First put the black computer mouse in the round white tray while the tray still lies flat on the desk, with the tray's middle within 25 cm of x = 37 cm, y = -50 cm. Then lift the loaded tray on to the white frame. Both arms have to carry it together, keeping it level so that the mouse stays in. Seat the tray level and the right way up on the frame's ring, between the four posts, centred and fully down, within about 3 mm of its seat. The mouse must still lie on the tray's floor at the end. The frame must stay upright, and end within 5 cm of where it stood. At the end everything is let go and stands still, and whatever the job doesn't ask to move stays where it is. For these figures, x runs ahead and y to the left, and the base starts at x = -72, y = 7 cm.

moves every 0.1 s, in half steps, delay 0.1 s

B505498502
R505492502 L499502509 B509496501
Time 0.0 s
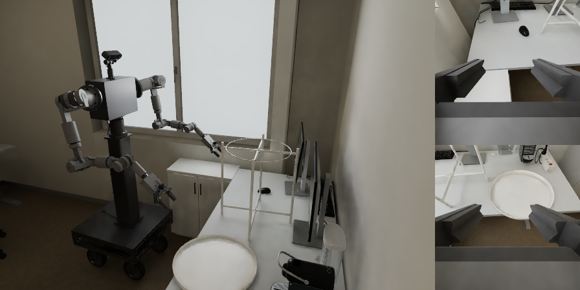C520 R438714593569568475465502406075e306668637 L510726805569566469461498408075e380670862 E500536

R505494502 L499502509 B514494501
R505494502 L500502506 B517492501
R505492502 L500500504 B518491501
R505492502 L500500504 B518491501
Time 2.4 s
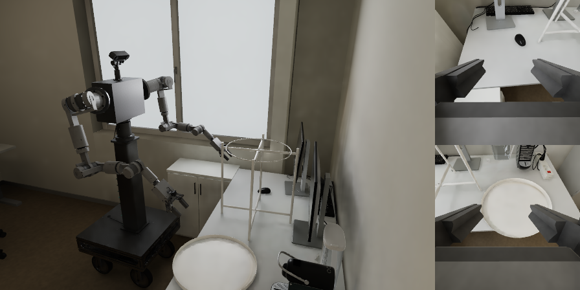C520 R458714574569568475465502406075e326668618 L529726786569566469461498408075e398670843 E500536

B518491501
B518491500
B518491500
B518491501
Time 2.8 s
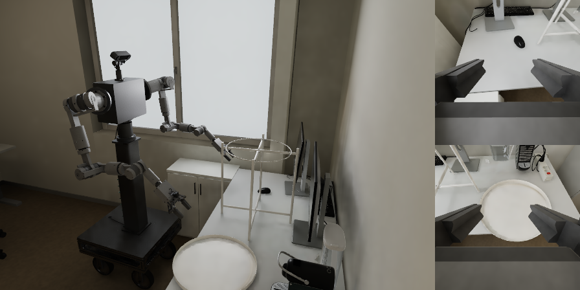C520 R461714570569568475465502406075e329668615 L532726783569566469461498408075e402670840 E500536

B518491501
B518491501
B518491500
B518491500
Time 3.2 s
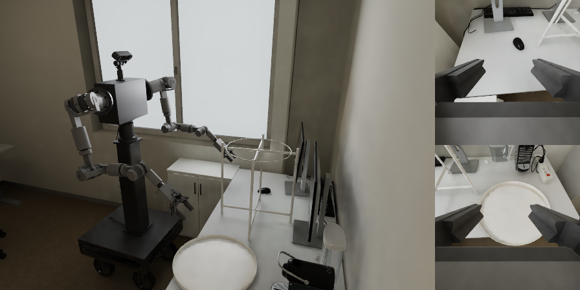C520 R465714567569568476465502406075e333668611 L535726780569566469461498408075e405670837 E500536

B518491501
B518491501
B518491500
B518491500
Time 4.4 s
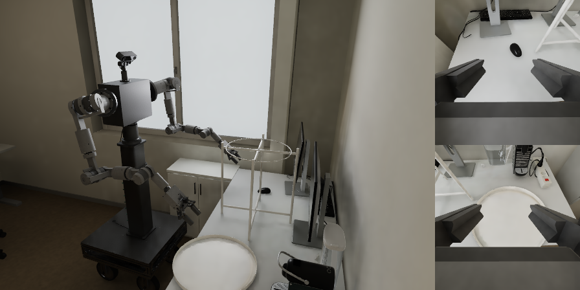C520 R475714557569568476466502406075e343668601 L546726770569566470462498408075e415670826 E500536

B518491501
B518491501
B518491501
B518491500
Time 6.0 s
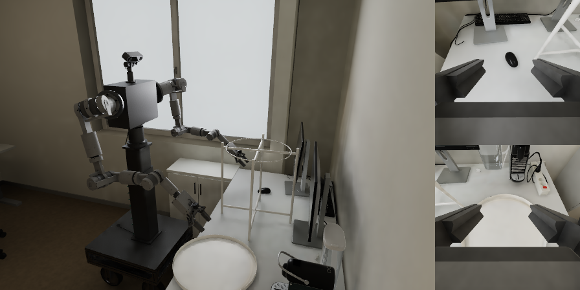C520 R489714543569568476466502406075e357668587 L559726756569566470462498408075e428670813 E500536

B518490500
B518490501
B518491501
B518491501
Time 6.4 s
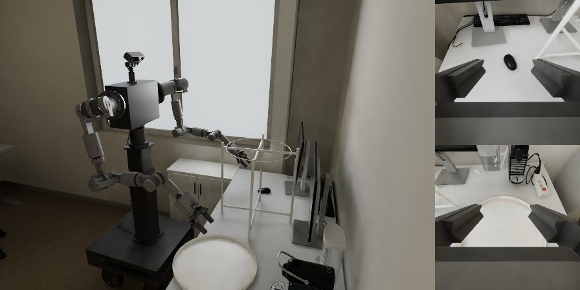C520 R493714540569568476466502406075e361668583 L562726753569566470462498408075e432670809 E500536

B518491500
B518491500
B518491501
B518491501
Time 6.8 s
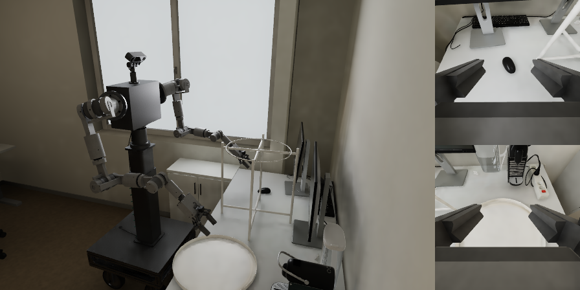C520 R496714536569568476466502406075e364668580 L566726749569566470462498408075e435670806 E500536

B518491500
B518491500
B518491501
B518491501
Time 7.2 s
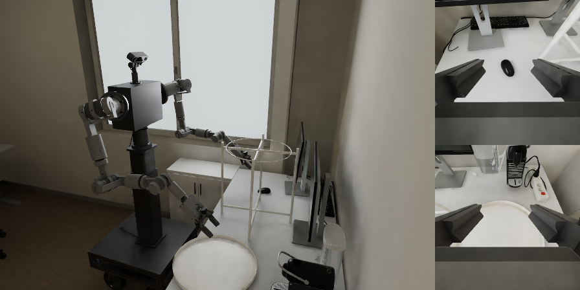C520 R500714533570568476466502406075e367668576 L569726746569566470462498408075e438670802 E500536

B518491501
B518491501
B518491501
B518491500
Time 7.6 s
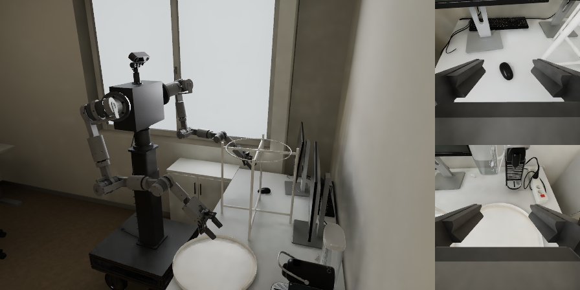C520 R503714530570568476466502406075e371668573 L573726743569566470462498408075e442670799 E500536

B518491500
B518491501
B518491500
B518491500
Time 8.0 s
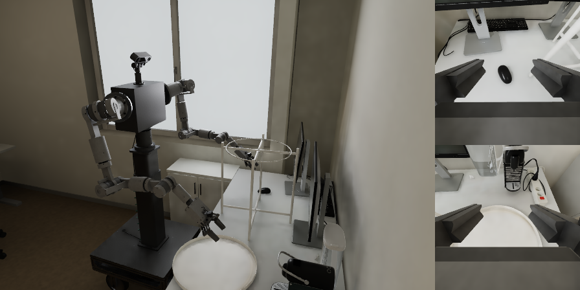C520 R507714526570568476466502406075e375668570 L576726740569566470462498408075e445670796 E500536

B518491501
B518491501
B513493500
B509495500
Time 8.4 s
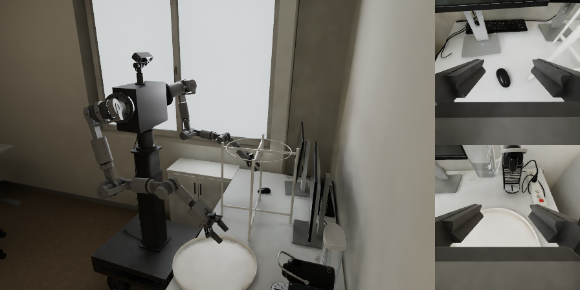C520 R510714523570568476466502406075e378668566 L579726736569566470462498407075e448670793 E500536

B505496500
hold
hold
hold
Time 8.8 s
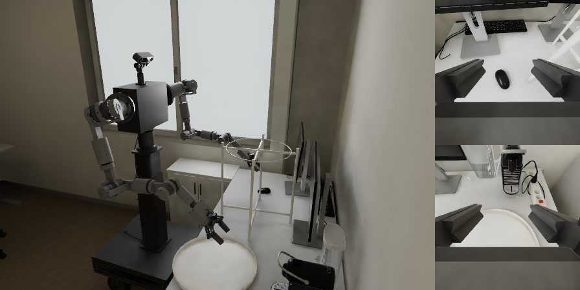C520 R511714522570568476466502406075e379668565 L580726735569566470462498407075e450670790 E500536

hold
L506518500503492507500
L515534499507482512500
L522540496510472520500
L521546492510466526500e570488418
L524542491506464528500e586478427
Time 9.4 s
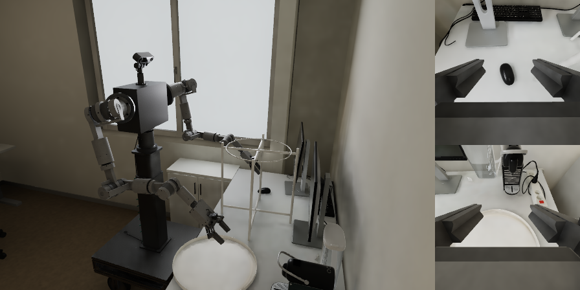C520 R512714522570568476466502406075e380668565 L583734738564575485479499402075e456670779 E500536

L524542495506464528500
L523536493502472523500
L522532492500480517500
L514518497501488508500
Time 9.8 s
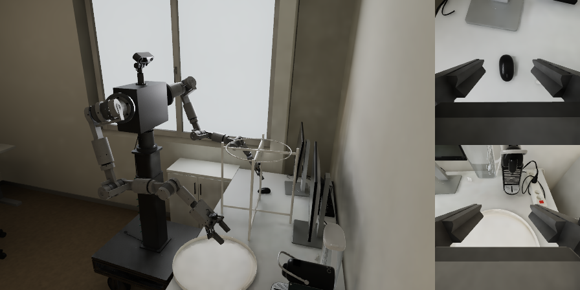C520 R512714522570568476466502406075e379668565 L587744735550586501502500400075e472665765 E500536

L506502498
Le504500509
Le502500510
hold
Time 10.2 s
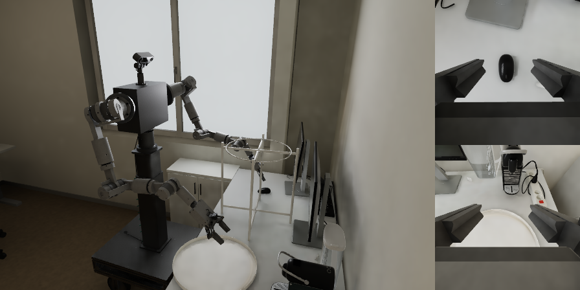C520 R512714522570568476466502406075e379668565 L588744735549587503505500400075e476663763 E500536

hold
R500514500e500514500 L500514500e499514503
R500530500e500528500 L500528500e499528503
R500536500e500536500 L500536500e499536503
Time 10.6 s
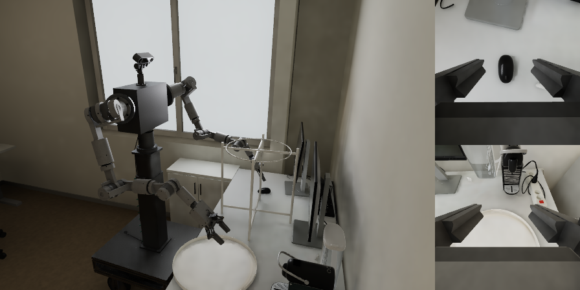C520 R512715522570568476466502406075e379670565 L589746735549587503505500400075e477664764 E500536

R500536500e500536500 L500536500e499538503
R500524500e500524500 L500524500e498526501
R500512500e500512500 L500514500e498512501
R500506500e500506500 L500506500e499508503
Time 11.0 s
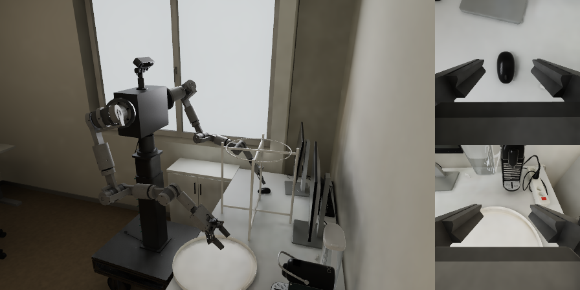C520 R512721522570568476466502406075e379675565 L588752735549587503505500400075e477670764 E500536

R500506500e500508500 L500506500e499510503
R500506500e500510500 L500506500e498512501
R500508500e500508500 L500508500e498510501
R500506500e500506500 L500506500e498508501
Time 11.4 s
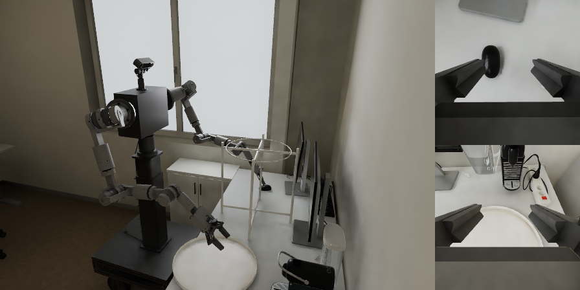C520 R512722522570568476466502406075e379676565 L589753735549587503505500400075e477671764 E500536

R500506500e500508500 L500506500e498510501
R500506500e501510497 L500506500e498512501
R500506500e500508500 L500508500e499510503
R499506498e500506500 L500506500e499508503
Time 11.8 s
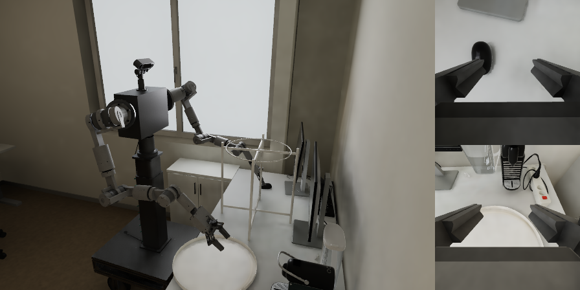C520 R512723522570568476466502406075e379677565 L588754735549587503505500400075e477672764 E500536

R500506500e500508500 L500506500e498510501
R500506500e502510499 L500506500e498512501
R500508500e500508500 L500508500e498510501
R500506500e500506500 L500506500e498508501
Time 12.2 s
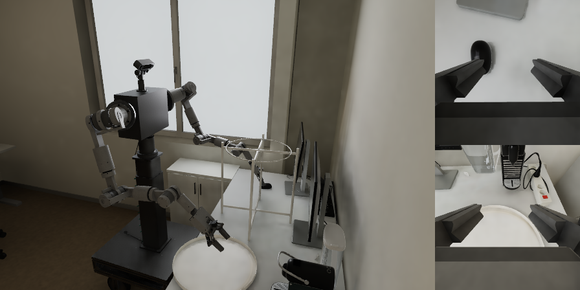C520 R512724522570568476466502406075e379678565 L588755735549587503505500400075e477673764 E500536

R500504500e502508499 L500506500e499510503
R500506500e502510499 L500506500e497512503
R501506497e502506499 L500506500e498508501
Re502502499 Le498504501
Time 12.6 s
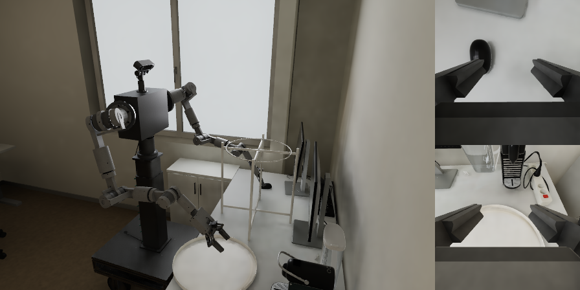C520 R512725522570568476466502406075e379679565 L588756735549587503505501400075e477674764 E500536

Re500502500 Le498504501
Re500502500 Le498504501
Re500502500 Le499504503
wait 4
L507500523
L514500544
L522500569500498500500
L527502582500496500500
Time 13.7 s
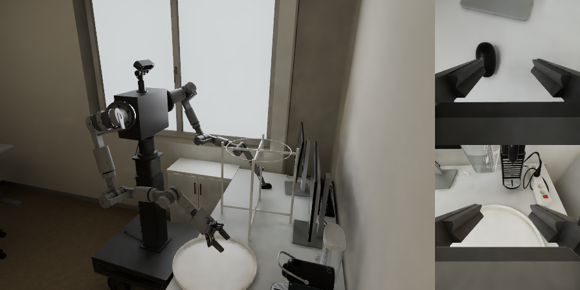C520 R512725522570568476466502406075e379679565 L591756741549587503505501400075e478674767 E500536

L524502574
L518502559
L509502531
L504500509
